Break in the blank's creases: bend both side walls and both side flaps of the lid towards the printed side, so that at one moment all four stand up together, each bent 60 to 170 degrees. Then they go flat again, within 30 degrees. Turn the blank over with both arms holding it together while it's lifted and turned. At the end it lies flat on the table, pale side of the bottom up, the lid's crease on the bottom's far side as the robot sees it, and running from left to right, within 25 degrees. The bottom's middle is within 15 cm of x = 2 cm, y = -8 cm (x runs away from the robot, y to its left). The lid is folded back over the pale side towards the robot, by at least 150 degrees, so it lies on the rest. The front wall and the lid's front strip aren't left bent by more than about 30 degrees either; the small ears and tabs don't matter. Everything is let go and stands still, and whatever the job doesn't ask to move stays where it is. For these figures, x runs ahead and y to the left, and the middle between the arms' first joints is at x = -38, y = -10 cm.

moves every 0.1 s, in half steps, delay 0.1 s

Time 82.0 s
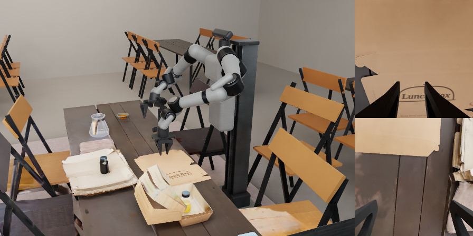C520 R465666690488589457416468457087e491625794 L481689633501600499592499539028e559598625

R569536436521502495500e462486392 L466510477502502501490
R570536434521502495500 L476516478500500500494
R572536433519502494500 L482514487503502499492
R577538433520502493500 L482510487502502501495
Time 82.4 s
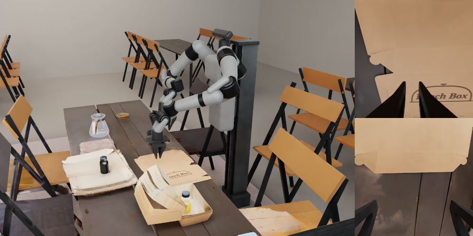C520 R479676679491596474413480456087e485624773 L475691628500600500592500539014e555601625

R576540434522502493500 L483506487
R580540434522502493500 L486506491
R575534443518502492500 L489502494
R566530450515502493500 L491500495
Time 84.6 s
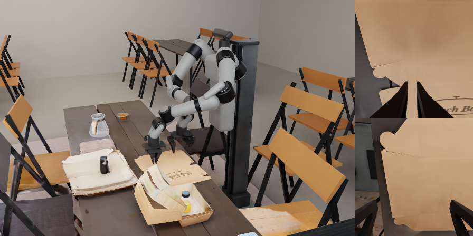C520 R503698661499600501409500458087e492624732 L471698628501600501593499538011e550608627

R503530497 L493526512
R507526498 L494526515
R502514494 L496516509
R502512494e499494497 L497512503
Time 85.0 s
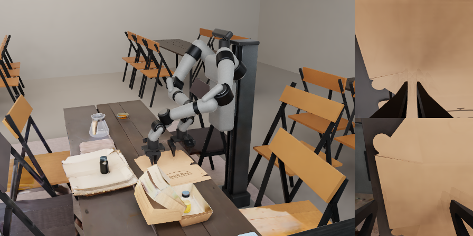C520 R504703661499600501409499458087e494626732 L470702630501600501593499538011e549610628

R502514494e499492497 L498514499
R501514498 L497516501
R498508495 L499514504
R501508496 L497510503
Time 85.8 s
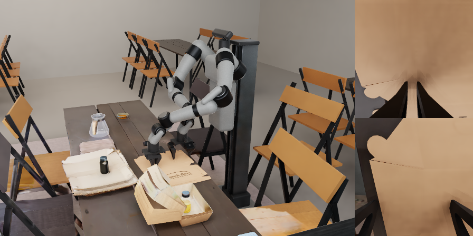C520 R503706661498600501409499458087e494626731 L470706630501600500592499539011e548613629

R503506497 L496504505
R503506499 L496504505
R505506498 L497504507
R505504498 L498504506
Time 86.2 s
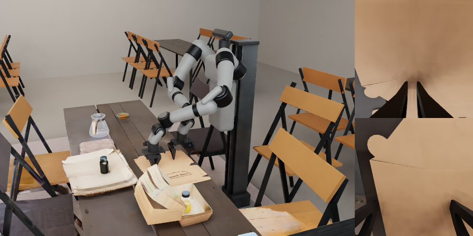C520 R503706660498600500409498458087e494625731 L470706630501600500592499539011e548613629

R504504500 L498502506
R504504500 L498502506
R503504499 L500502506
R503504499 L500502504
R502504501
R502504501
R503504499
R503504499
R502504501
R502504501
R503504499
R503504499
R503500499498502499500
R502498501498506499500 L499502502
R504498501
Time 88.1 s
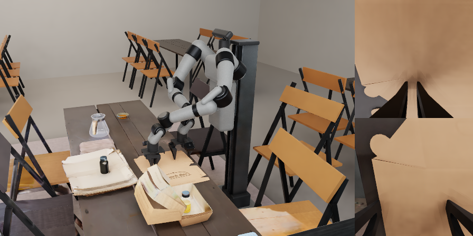C520 R504706660499600499409499459069e494626731 L469706630500600500592500539011e548613629

R491502501 L505502498
R491502501 L505502498
R491500501 L504502500
R493500502 L503502499
R493502502 L503502499
R494502500
R492496499506502489500
R488490498510502478500
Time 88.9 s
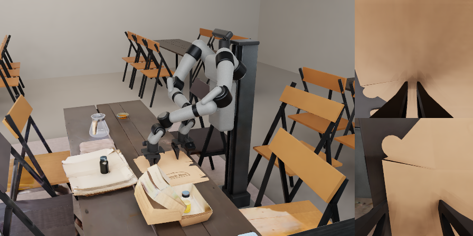C520 R505706660501600500409501459059e494625730 L469706630499600500592501539011e548613629

R486488497514502469500
R485488499517500466500
R508484507500500496500
R530480516483500528500
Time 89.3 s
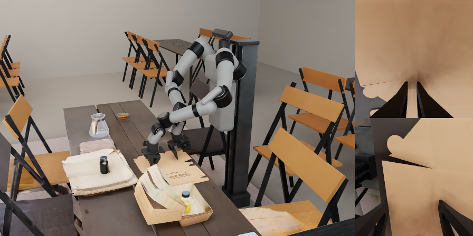C520 R504704660519598508411521460059e493617727 L469706630499600500592501539010e548613629

R543488516483500523500e493550542
R534498511488502510500
R512498507489502513500
R515496506489500513500
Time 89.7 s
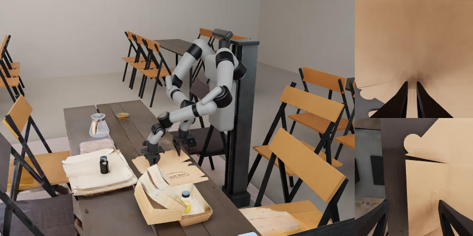C520 R507703662502600497409500459059e492625734 L469706630499600499592501539010e548613629

R516498502487500512500
R510498502487500512500
R510500502487498512500e501516520
R506498500487498512500e500512517
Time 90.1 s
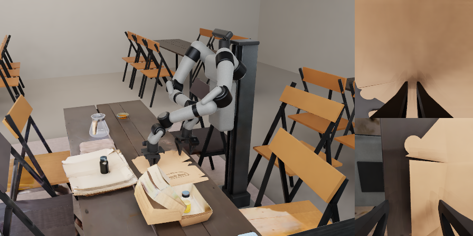C520 R508703662491599487409486460059e494632739 L469706630499600499592501539010e548613629

R510496497485498511500
R505492493482498513500
R510494497485496511500
R508496496485496511500
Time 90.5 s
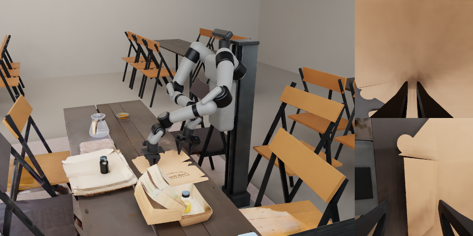C520 R507703662480595477412472461059e494636743 L469706630499600499592501539010e548613629

R507492494485496511500
R507490494487496512500
R507488494486496514500
R507488494484496513500e518530522
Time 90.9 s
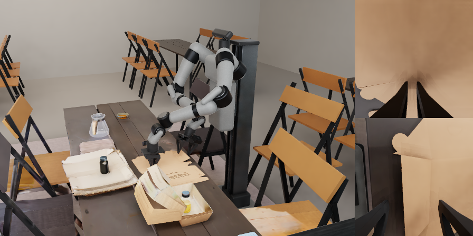C520 R505702662470590468417458463059e496639747 L469706630499600499592501539010e548613629

R503486493484498520500e526536521
R503488497486500527500
R501490498497500507487
R491492495507500486487
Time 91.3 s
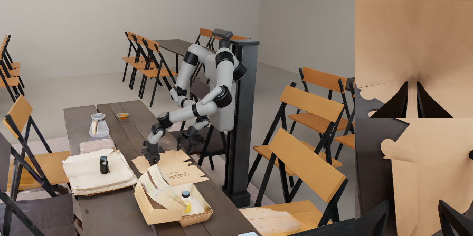C520 R505700661457580458426442467057e499644750 L469706630499600500592501539010e548613629

R486494493512502479482
R493498491511502481489e492488486
R502506494513502482484e497492484
R501506496513502482489
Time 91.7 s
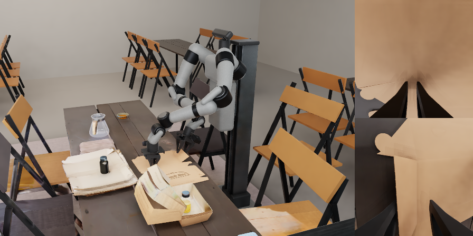C520 R502701661465587465420453464035e497641748 L469706630499600500592501539010e548613629

R508506496514502480482 L500498500
R504500495513502482487 L500496500
R508500495513502482485 L500492500501500498510
R508500496513502482491 L501490498500500500510
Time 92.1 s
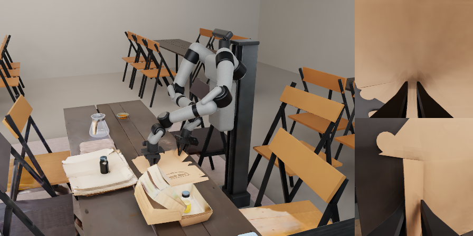C520 R502703661475593474414467461015e495638745 L469706630500600500592500538012e548613629

R510500497511500481488 L497486497499500502521
R513498499510500480494 L493482495499500504517
R517498500508498479500 L488478493496500505510
R517498500508498479500e483464487 L485476490496498505500
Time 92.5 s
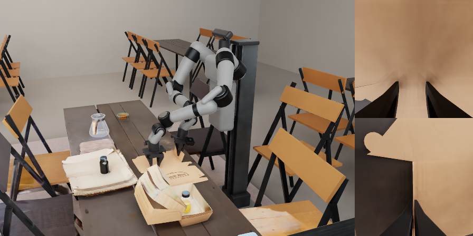C520 R500702659483596480411476461002e493633741 L471706632503600502592497538033e548612629

R517500500508498479500e484462485 L483474487496498505500
R517500500505498487499 L483476487498500506500
R517500500501498492499 L483476489497500507500
R517500500500500494499 L483478487495498507500
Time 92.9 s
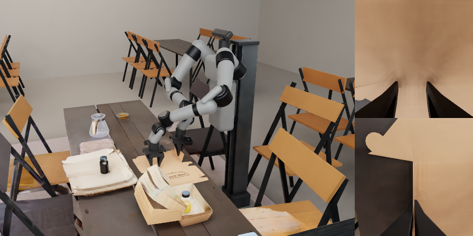C520 R500702659490598483410484460002e491628740 L471706632503600502592496538034e548612629

R517500500500500494499 L482478487495500507500
R517500500500498494499 L482480487495500507500
R517500500500498494499 L480480486495500507500
R515500499 L485484490498500506500
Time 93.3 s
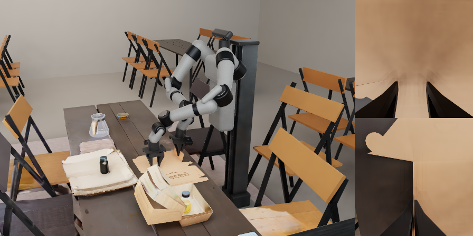C520 R500702659491598483410485460002e491628740 L471705632503600501592497538034e548612629

R513500500 L492490493
R510500502 L494492493
R506500500 L493496495
L494498500
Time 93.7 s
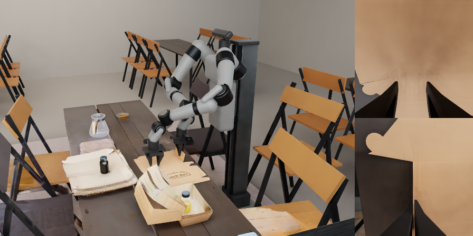C520 R501702659493598483409487460002e491628740 L471704631502600501592498539034e548611629

L496498500
hold
hold
R483492523500488500499 L501492503499514502512
R463486546500474500499 L507486505499526502512
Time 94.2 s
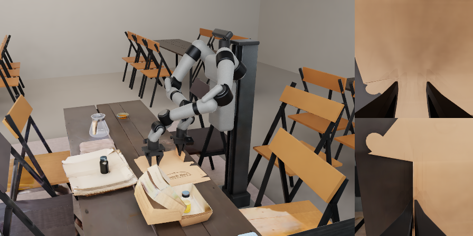C520 R502702659495598482410488458002e490627741 L470703631501600501593499537037e549610628

R451488550502478505499 L509486499500522500507
R431488547501478509499 L515492499499524497512
R438488545498470506499 L519494507499532497512
R449488534498478506499 L517494506499524497507
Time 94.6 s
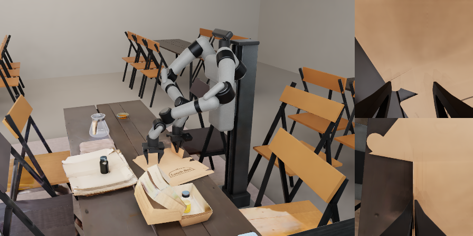C520 R498702670501599483420491441002e484616749 L469699632498600501598502518053e551607627

R442490540499478508499 L514492507499524497513
R450490547498468506499 L517492513501534496512
R465488532498478506499 L515496510501522496506
R449488532497480507499 L517498506500522496512
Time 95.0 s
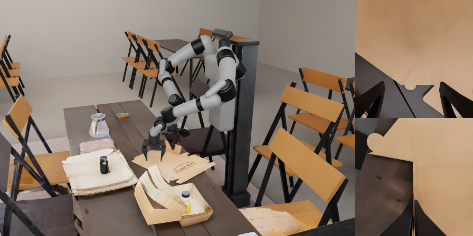C520 R491702679504599483433490427002e481605757 L470697634497600502600503498067e552605626

R453490540496468505499 L518496515499532497512
R441492548498464506499 L516496521499538497516
R426492549499466508499 L513496522499538497511
R425490540497464507499 L511500523499538497506
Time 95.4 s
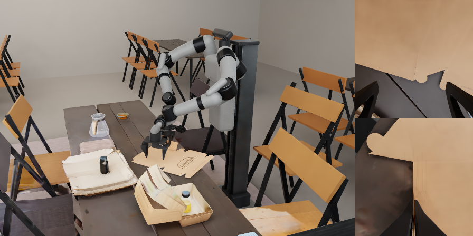C520 R485702688508598483452489413002e481597764 L471695638497600502597504475084e553603626

R428490537498464506499 L509502527501540498500
R423492533498464506499 L508506529501538498500
R423492529498464506499 L504508536500538500500
R423492522498464506499 L499510542500540500500
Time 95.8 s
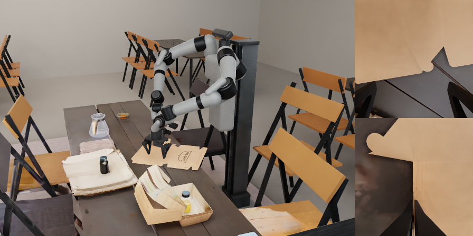C520 R473702696513598486478489403002e481593768 L472695642498600502586503449087e552603627

R424492521498464506499e496512499 L500512545501540498500
R426492515498464506499e495518490 L500514547502538501500
R435498514497462501499 L497516548502538501500
R442498512497462501499 L499518549501540498500
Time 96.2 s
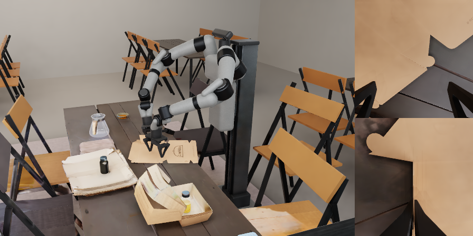C520 R459701703514598490505489401002e481595767 L471696650497600503568504427087e548605628

R451498505495464502499 L497520552501540498500
R463500497495464502499 L496518556502538501500
R469508497496470500499 L496518550502532501500
R478510496496476500499 L498516540503524499500
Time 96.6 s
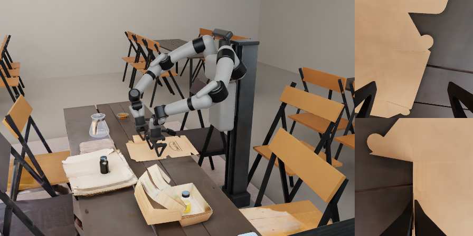C520 R450702707516599494531489406002e480599760 L470698659497600504546505411087e543608631

R486506493497488501499 L502522522501512498500
R492500493 L505526510
R494500493 L507526505
R496500494 L507524505
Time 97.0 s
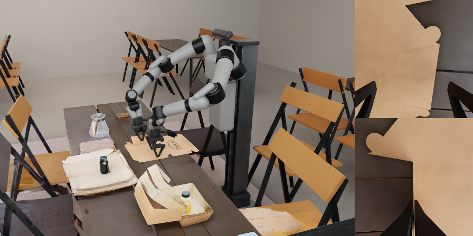C520 R448702706517598494538488408002e480601755 L469701662497600504538504408087e540610633

R496500494 L504520506
R496500494 L504518508
R495500496 L504516506
R495500496 L504518506
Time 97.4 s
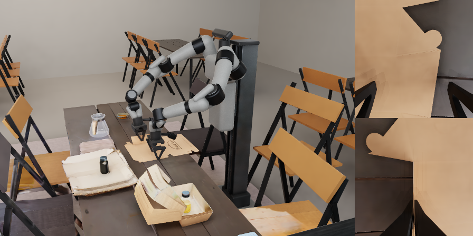C520 R448702706517598494538488408002e480601755 L470704662498600504538504408087e540612633

R495500496 L504518506
R497500497 L504512506
R496500499 L502508505
R497500497 L500506504
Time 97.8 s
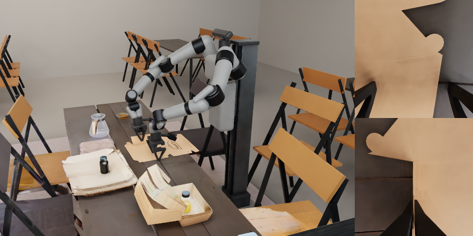C520 R448702706517598494539488409002e480601755 L470706663498600504538504408087e540613634

R496500499 L500506504
R496500499 L500504504
L503504503
L503504503
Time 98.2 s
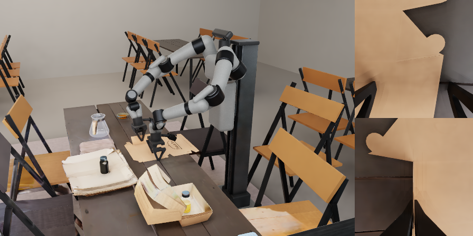C520 R447702706517598494539488409002e480601755 L470706663498600504538504408087e539613634

L501504503
L501504503
L502502501
hold
L502504501
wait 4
L500500506
L497496514
L495498513
L496498509
L502500501498498499469
L501500496498498499469
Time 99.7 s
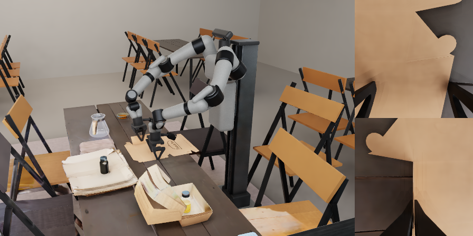C520 R447702706517598494539488409002e480601755 L469706665498600505538505408081e539613634

L502498501501498498482
L498498510
L499494515486502493500
L497490518471502487500
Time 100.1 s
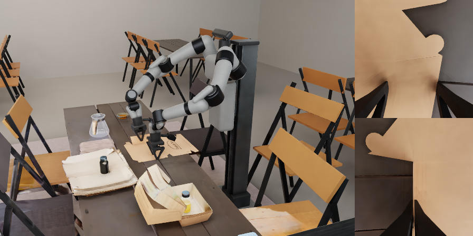C520 R447702706516599494538488408002e480601755 L469706663499600501540501408058e538613635

L494486521463502484500
L494486521465502485500
L504484500498502499500
L513480477529502513500
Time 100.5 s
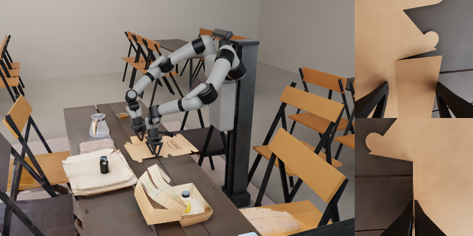C520 R447702706516599494538488408002e480601755 L469704663509597478539477411057e533612638

R504500495 L517486472541500515500
R504500495 L515496467534500513500
R503500497 L510506478533500515500
L508508490535500515500
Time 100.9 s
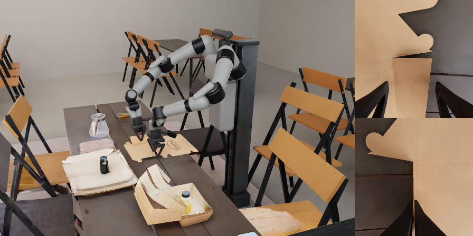C520 R446702706516599494538488408002e480601755 L470702661498600506539506408057e541610633

L506506496536500513500
L505504498534500513500
L503498497534498513500
L505496498534498513500
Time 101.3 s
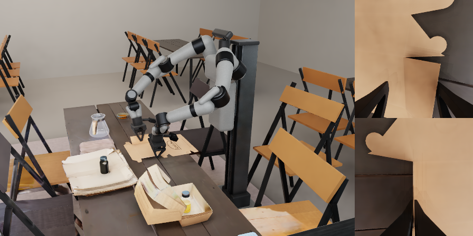C520 R447702706516599494538488408002e480601755 L469702664486594532536535414057e545614630

L503492499534500513500
L503490503534500513500
L498488510509500504500
L498486516488500493500
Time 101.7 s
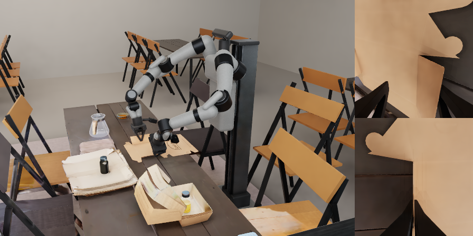C520 R447702706516599494538488408002e480601755 L469700665478582553532557425057e548618630

L490482520476500491500
L483482511475500493500
L486488508477500493500
L490492509481500495500
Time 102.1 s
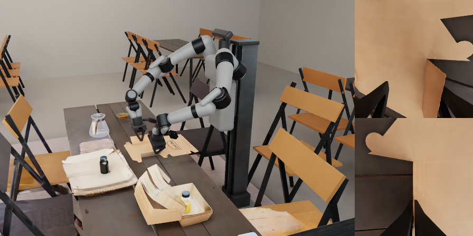C520 R447702706516599494538488408002e480601755 L468699669483589541536545418057e546615630

L493494508483502494500
L494496504483500494500
L492498505482500496500
L495500502481500495500
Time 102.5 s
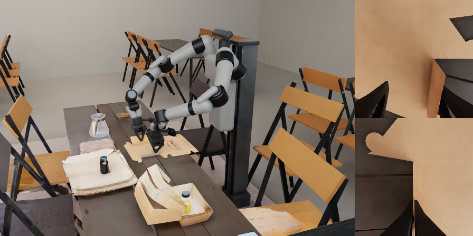C520 R447702706516599493538488408002e480601755 L467698671487594531537534414057e543613631

L493496506483500494500
L495494502491500496500
L495494496
L498498493
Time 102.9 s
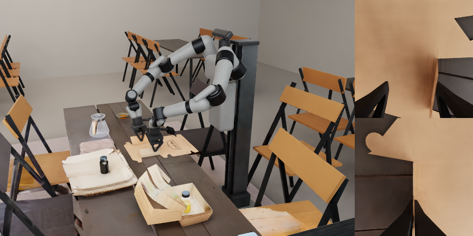C520 R447702706516599493538488408002e480601755 L466698673490596524538526411057e541612633

L501498492
L501498492
L500498494
L500500496
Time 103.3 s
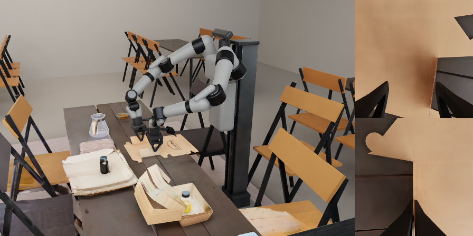C520 R447702706516599493538488408002e480601755 L466698673490597524538526411057e541612633

hold
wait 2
R500500500500500500521
R500500500500500500521
R526496512498502512540 L523510489489500496500
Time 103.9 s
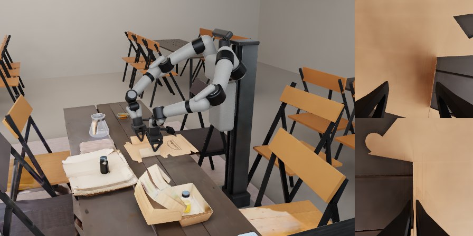C520 R447703706516598493538488408011e480601757 L466698673490597524538525411057e541612632

R548490525495502524532 L546520481476500491500
R533488532500502517520 L538516484482500491500
R508486541503506514530 L535506492489500494512
R524490539504506512528 L548502497491500496512
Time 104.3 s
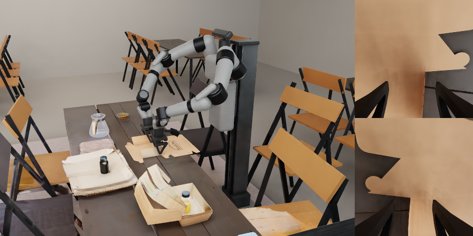C520 R458703708508599491539488409050e481595767 L473702671496599512539513409059e543610631

R549494535504500506517 L556504500491500496507
R538500540506502507520 L559506503493498497520
R537498544506504507518 L563502509494498498520
R530496539504504506512e510488542 L562502511496500499511
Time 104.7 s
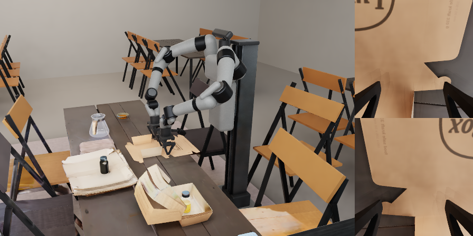C520 R469703714505600493539491409079e482590774 L484702672498600507540507408081e548607629

R529498530503502503505e509494538 L548502508
R524502528502502505505 L540502507
R522504521 L536504511
R520504520 L529506509
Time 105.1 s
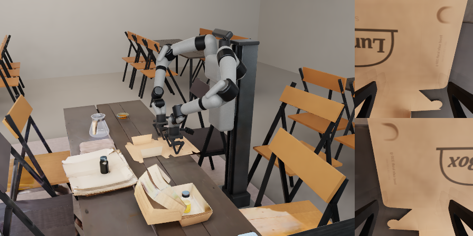C520 R477703719504600493539492408084e484588780 L494702675498600505540506408086e554605627

R509500516 L523506507
R506500513 L521506506
R498500512 L514504503
R490504509 L506508500
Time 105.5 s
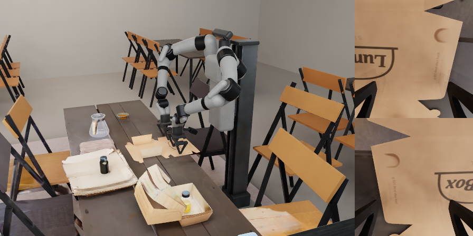C520 R482703721504600493539492408084e485588782 L498703677498600505540505408086e556604626

R488510508 L505512498
R487512506 L504514500
R487510506 L504512501
R490510505 L502512501
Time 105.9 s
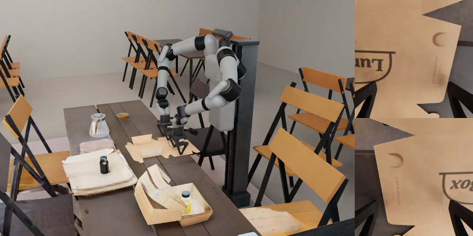C520 R481704721503600494538493408084e485588782 L499704676498600504540505408086e556605626

R490510505 L501514503
R488510504 L500514504
R487506506 L500508506
R487506506 L500504506
